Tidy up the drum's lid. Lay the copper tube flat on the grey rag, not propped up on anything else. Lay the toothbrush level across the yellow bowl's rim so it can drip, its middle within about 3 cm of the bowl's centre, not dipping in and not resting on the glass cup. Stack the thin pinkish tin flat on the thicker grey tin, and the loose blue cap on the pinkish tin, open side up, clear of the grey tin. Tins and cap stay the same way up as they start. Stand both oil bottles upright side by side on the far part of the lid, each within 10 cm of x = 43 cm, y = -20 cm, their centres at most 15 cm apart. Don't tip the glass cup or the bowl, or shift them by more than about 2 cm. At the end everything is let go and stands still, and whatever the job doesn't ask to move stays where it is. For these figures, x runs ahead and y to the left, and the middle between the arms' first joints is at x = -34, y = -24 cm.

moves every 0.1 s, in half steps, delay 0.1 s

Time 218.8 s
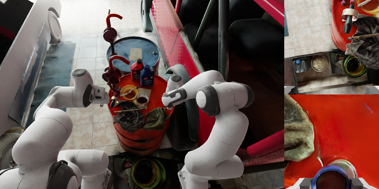C556 R559763412501600501516499599040e583629335 L431706368500600499600500501078e432617254

R515538516495496503490
R508530512498496504490
R503522508498496504490
R500516507498494504490
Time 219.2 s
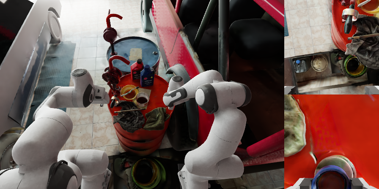C556 R561767413501600499517500599040e584631338 L431706368500600499600500501078e432617254

R500512507499494503490
R502510506
R502508506
R500508504
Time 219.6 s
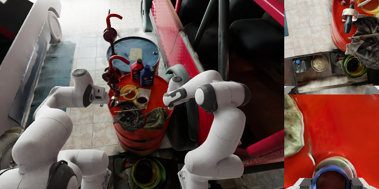C556 R561768413501600499516500599040e584632339 L431706368500600499600500501078e432617254

R500506504
R500506504
R502506503
R502504503
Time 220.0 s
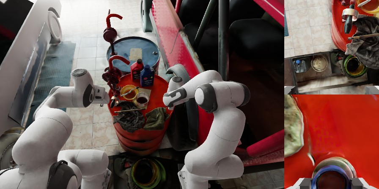C556 R561768413500600499514500599040e585633340 L431706368500600499600500501078e432617254

hold
hold
hold
hold
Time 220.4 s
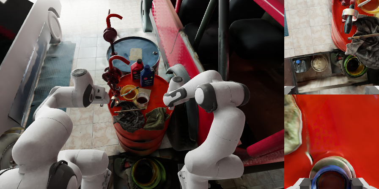C556 R562769414500600499514501599040e585633340 L431706368500600499600500501078e432617254

R496498498
R496498498
R496498498
R496498498
R496498498
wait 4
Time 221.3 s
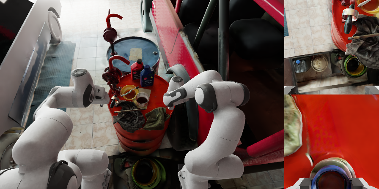C556 R561769414500600499514501599040e585633340 L431706368500600499600500501078e432617254

hold
R502498499498500501516
R502498499497500499516
R502498499497500499515
hold
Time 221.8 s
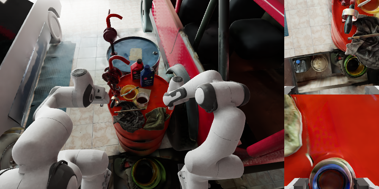C556 R561769414499600499514501599057e585633340 L431706368500600499600500501078e432617254

hold
hold
hold
hold
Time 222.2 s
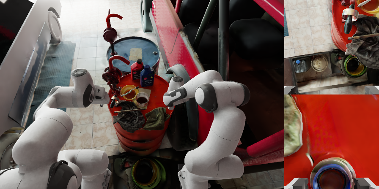C556 R561769413499600499514501599052e585633340 L431706368500600499600500501078e432617254

R501480502
R501464502
R500450500
R502440499
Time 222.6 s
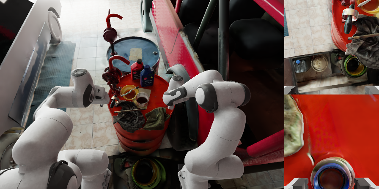C556 R561766414499600498514502599052e585632338 L431706368500600499600500501078e432617254

R505432485
R506428472
R510412449
R513398428
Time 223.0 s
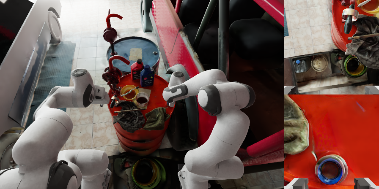C556 R561756414499600497514503599052e585626331 L431706368500600499600500501078e432617254

R517394418
R521394413
R521410421
R520428431
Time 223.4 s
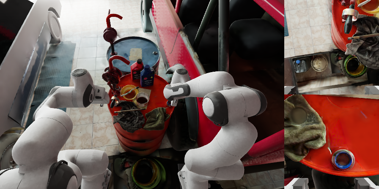C556 R562742405498600497514503599052e584618318 L431706368500600499600500501078e432617254

R516456450
R512478466
R509494477
R509502485
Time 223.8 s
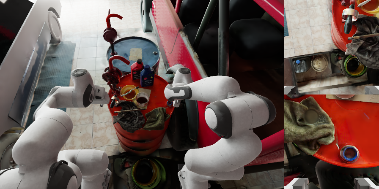C556 R563736400499600498514502599052e582615309 L431706368500600499600500501078e432617254

R506504491
R503502498
hold
R498498504
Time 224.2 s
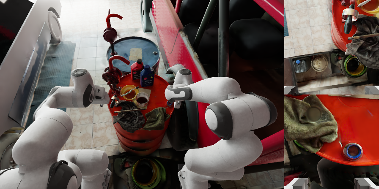C556 R564736398500600497514503599052e582614308 L431706368500600499600500501078e432617254

R498498504
hold
hold
hold
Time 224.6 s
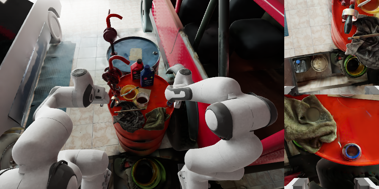C556 R564736399500600498514502599052e582614307 L431706368500600499600500501078e432617254

hold
hold
hold
hold
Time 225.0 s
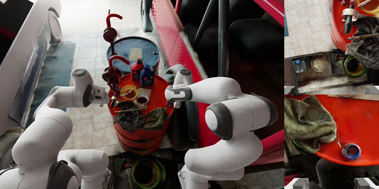C556 R563736399500600498514502599052e582614307 L431706368500600499600500501078e432617254

hold
hold
hold
hold
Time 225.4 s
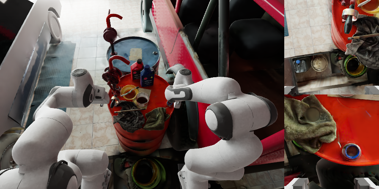C556 R563736399500600498514502599052e582614307 L431706368500600499600500501078e432617254

hold
hold
hold
hold
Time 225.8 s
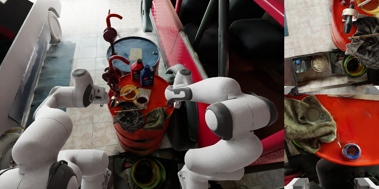C556 R563736399500600498514502599052e582614307 L431706368500600499600500501078e432617254

done
